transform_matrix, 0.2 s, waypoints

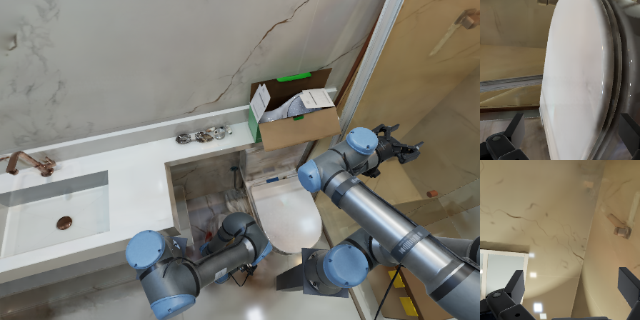R 400 -508 367, 52 -85 1, 84 51 -20, 87. L 174 -115 -408, 62 -72 -30, -25 18 -95, 87. Camera -113 24 1046, 48 2 -88, 8 -100 2
right matrix: -0.166 0.836 0.523 0.400 -0.111 0.511 -0.853 -0.508 -0.980 -0.199 0.009 0.367; gripper: 0.087
left matrix: -0.742 -0.251 0.622 0.174 -0.667 0.179 -0.723 -0.115 0.070 -0.951 -0.301 -0.408; gripper: 0.087

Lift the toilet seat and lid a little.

right matrix: -0.376 0.633 0.677 0.424 -0.313 0.601 -0.736 -0.479 -0.872 -0.488 -0.028 0.341
left matrix: -0.742 -0.252 0.622 0.173 -0.667 0.179 -0.723 -0.115 0.071 -0.951 -0.301 -0.408
